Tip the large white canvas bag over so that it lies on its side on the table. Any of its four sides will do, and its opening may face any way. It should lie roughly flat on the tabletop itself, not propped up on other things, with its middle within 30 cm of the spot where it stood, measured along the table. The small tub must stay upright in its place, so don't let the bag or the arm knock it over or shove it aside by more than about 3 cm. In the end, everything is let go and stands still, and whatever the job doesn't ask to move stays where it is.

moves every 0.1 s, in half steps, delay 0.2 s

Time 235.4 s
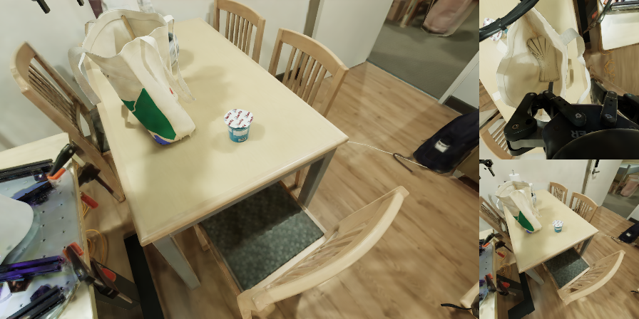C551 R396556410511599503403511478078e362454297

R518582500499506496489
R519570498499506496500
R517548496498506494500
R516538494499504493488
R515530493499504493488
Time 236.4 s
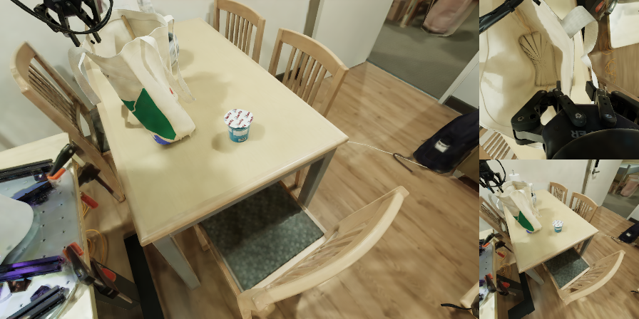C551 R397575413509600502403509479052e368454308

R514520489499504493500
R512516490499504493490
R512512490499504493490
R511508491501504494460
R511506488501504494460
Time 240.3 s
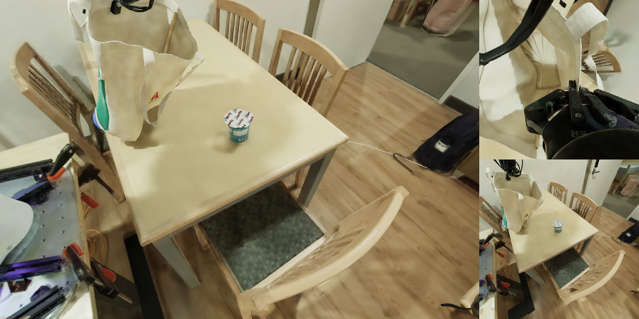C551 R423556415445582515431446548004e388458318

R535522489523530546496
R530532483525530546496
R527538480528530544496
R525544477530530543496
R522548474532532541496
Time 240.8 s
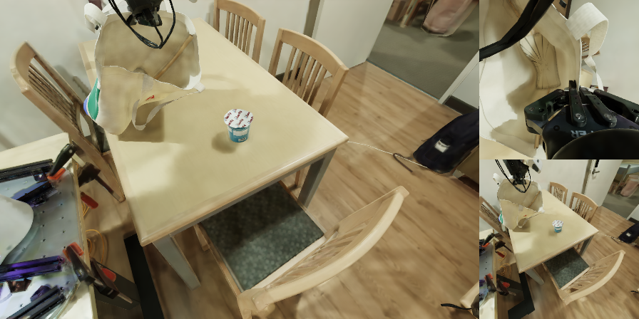C551 R432562410433564537458426553004e396461319

R518556475535530539496
R515562474535530536496
R511548485530522530496
R508552488530522527496
R508554491530522524496
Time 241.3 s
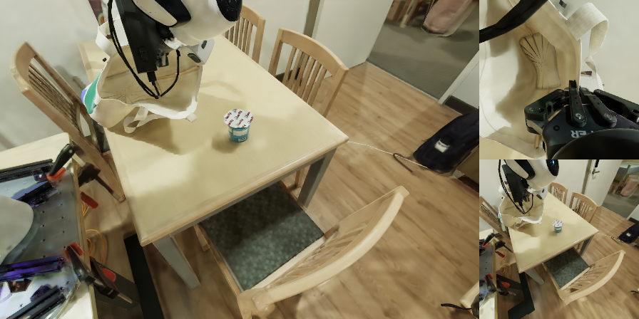C551 R436575402431543558485413547004e405464319

R508552491531522521496
R508552491529520520496
R509548492527518517496
R509542498523514515496
R508536501520512512496
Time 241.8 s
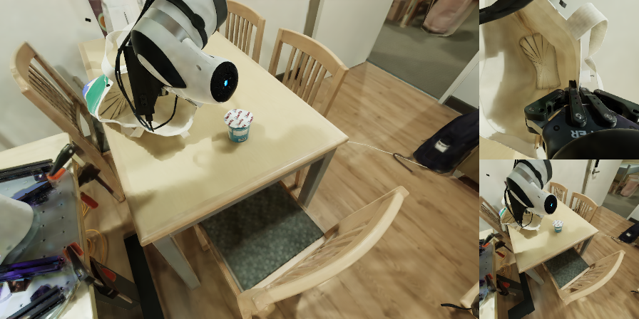C551 R436586398435528571501407537004e415470320

R509528505518510509496
R511524507515510506496
R511520507512508505496
R511520507512508505496
R511522507512508505496
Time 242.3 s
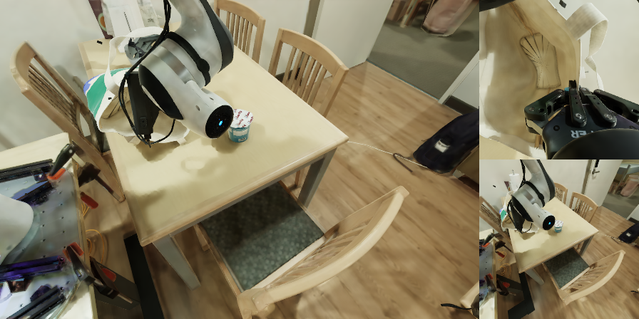C551 R435591396437520575507405531004e421475320

R512524505512508505496
R511520507511508504496
R512516508510508502496
R513512510507506502496
R515508511507506502496
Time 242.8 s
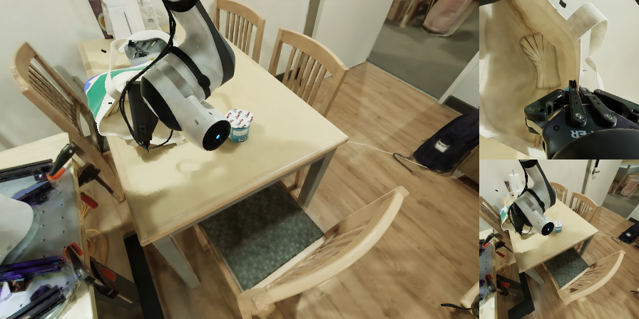C551 R435594395439516577510404528004e424477321

R513506513506504501496
R513506513506504501496
R513506510506504501496
R509504508
R507502505
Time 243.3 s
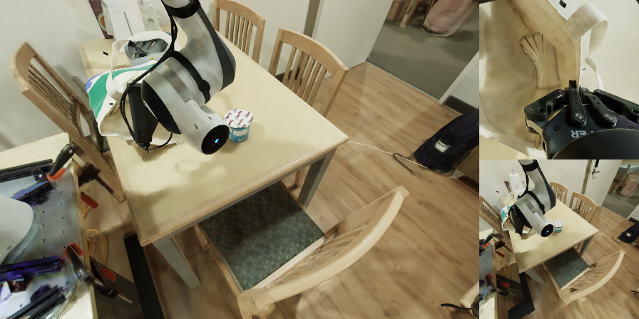C551 R436594396440515579511404526004e425478321

R504500502
hold
R500496500
R497494500
R496496501
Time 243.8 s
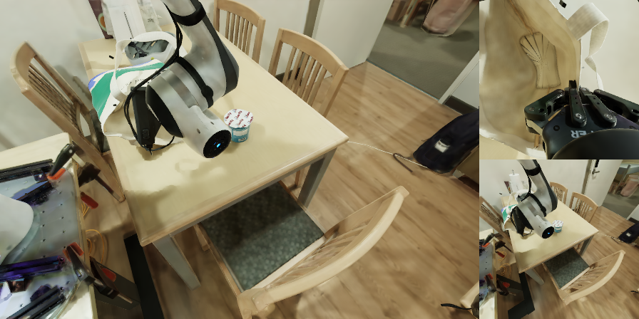C551 R437595397441514579511404525004e426480321

R496496501
R496496498
R496496498
R497496497
R497496497
R497496497500500500532
R497496497500500500532
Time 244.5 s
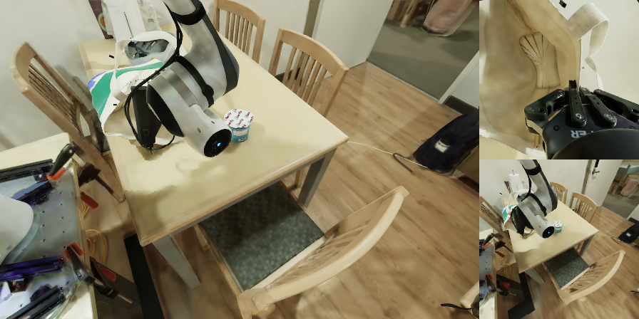C551 R437595397440514579511404525004e426480322

R497496497500500500531
R497498500500500500522
R496500498500500500513
R496502498498500501505
R496502498
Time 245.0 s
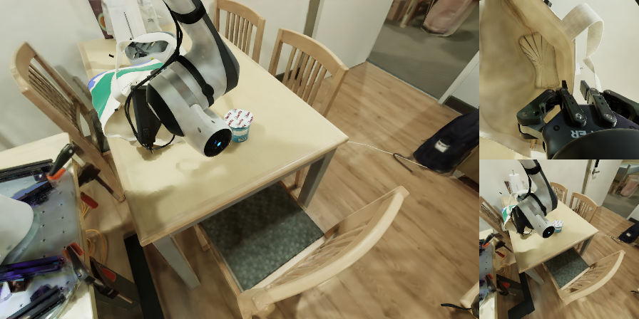C551 R437594397440513579511404524037e426480322

hold
hold
hold
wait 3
R519498476499500498518
R539494453499500498518
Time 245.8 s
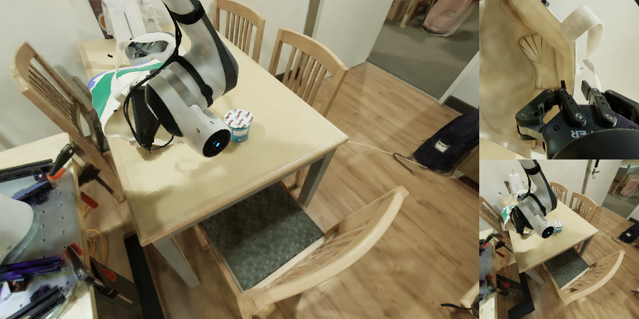C551 R436594397440513579511404524036e426480321

R539494450499500498515
R550474435500500500523
R557456427501498502516
R555424431501496502531
R553400438500498503523
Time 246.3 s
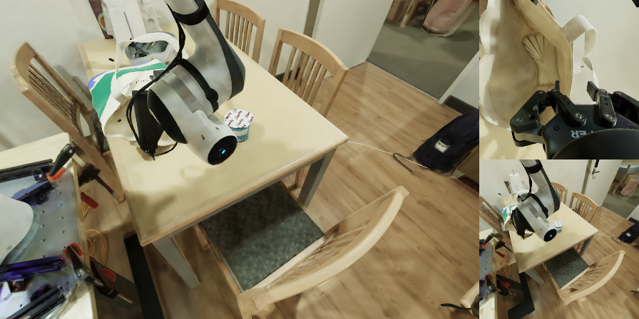C551 R442592388442514580510404525065e425478318

R537418459500498503515
R518446478497496503506
R502476490
R495496497498496504500
R495504497499496506500
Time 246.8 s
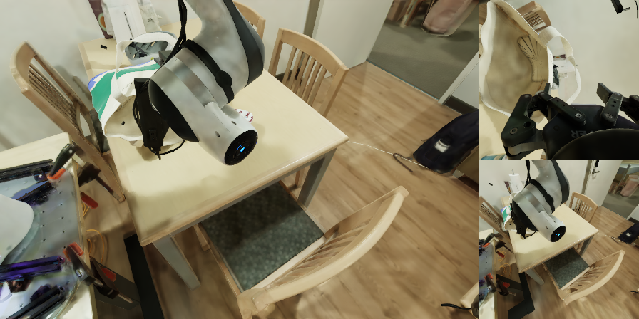C551 R450579381442514580509403524088e422473312

R495506497
R497506497
R502506499
R503504500
R506502501
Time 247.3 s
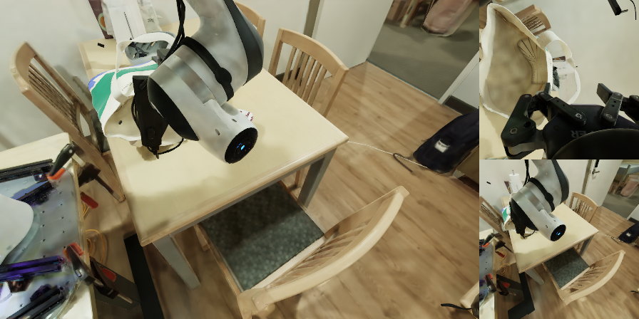C551 R448580381441514579511404525088e421473312

R507500502
R508498501
R506498501
hold
hold
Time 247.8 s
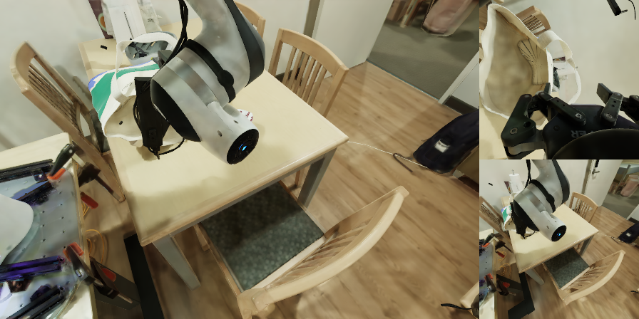C551 R449580381440513579511404525088e422474312

hold
hold
hold
hold
hold
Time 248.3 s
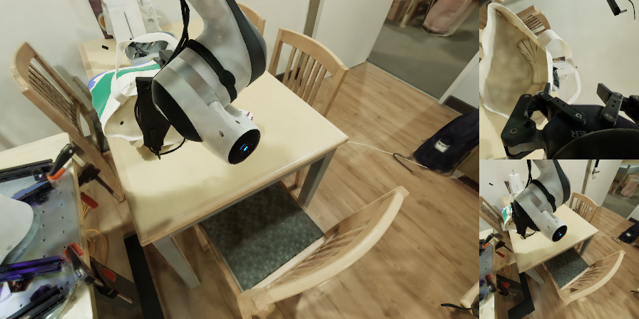C551 R449580381440513579511404524088e422474312

hold
hold
hold
hold
hold
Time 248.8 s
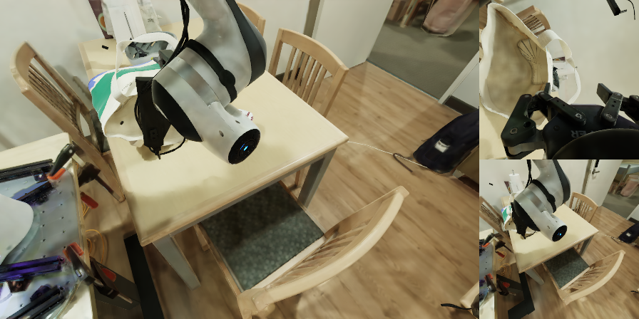C551 R449580381440513579511404524088e422474312

hold
hold
hold
hold
hold
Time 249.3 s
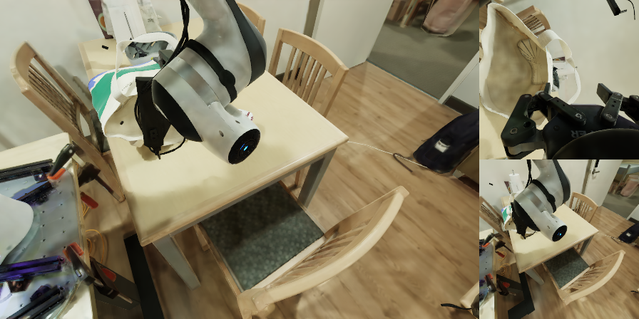C551 R449580381440513579511404524088e422474312

done
